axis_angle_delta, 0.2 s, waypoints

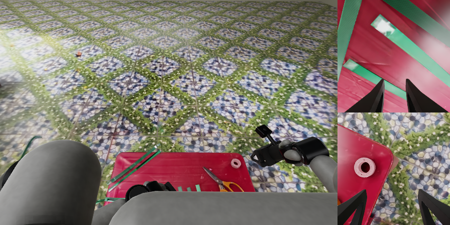R 425 -317 103, 40 17 -90, 41 -91 1, 65. L 243 82 46, 0 0 -100, -64 77 0, 26. Base. Camera 63 60 733, 69 1 -72, 1 -100 0

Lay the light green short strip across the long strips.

right rotation: -0.16 -0.90 -0.40 0.1; gripper: 6.6
left position: 0.1 -1.9 0.1; rotation: 0.00 -0.05 -1.00 4.4; gripper: 2.7
base: 0.0 0.0 0.0
